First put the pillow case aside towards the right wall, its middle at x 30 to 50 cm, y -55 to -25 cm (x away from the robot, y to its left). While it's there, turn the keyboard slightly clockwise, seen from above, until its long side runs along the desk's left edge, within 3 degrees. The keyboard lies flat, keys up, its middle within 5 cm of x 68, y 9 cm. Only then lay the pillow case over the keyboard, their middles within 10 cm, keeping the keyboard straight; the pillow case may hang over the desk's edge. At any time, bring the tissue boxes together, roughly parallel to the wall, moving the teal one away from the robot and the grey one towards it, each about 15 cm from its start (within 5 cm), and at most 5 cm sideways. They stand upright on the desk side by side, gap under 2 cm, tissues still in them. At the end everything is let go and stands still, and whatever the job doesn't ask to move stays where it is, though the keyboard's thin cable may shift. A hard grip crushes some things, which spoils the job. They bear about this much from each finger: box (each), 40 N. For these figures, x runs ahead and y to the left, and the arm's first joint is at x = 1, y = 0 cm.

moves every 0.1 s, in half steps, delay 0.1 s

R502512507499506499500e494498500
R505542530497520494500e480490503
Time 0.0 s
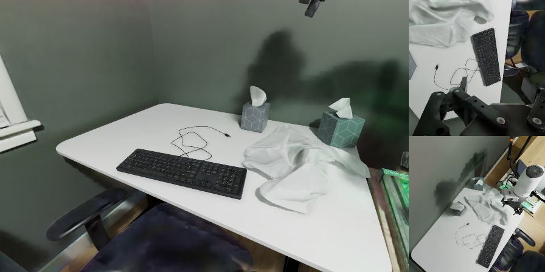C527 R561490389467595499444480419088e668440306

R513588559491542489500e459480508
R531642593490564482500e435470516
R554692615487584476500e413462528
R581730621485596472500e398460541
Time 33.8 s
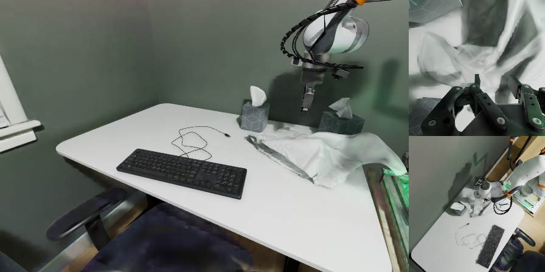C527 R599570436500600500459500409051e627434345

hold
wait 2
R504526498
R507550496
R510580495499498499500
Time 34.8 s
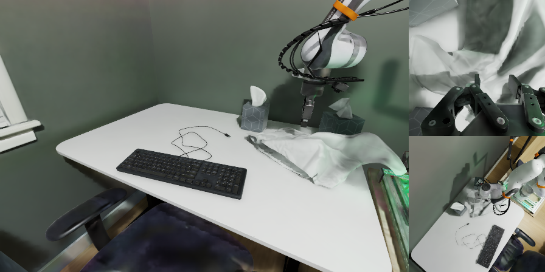C527 R601584434500600500459500409051e622437352

R500568506
R496560504
R496554504
R497554506
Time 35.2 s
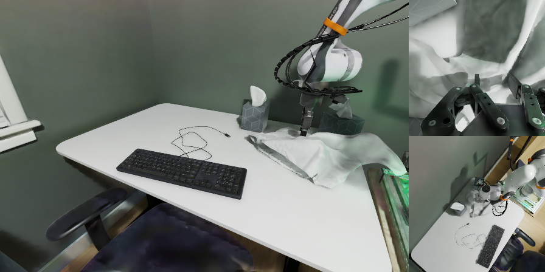C527 R602592434500600501460501408051e618440358

R497542509497498500460
R497532509497498500460
R497524509497498500460
R497520509497498500462
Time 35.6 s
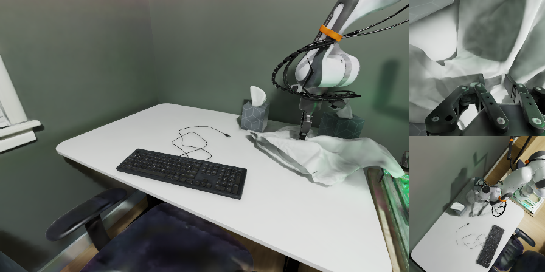C527 R602595434500600501460501408028e617442360

R496520504496498499472
R494520500496498499482
R496520499496500499491
R497516500496500499491
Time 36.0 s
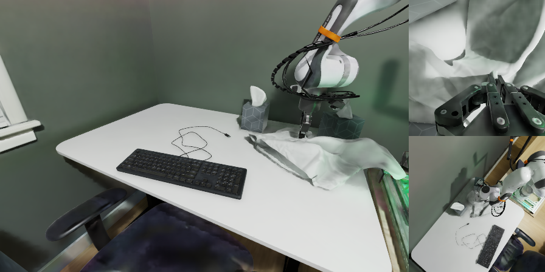C527 R601596435500600501460501408009e617442361

R499512499499500499491
R499510499
R499508499
R499508499
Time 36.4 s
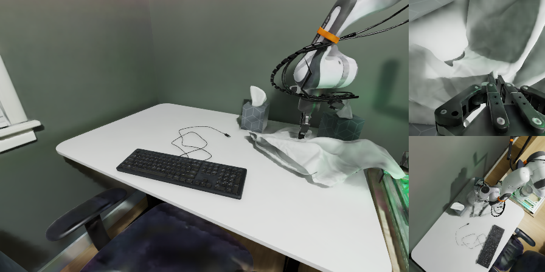C527 R601596435500600501461501408009e616443362

R499508499
R489504506
R479498513
R472494518
R468490522
R464488526
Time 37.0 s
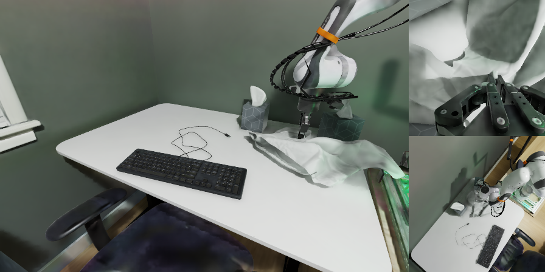C527 R601596435500600500461500408009e616443362

R464488526
R461486529
R458484532
R454482537
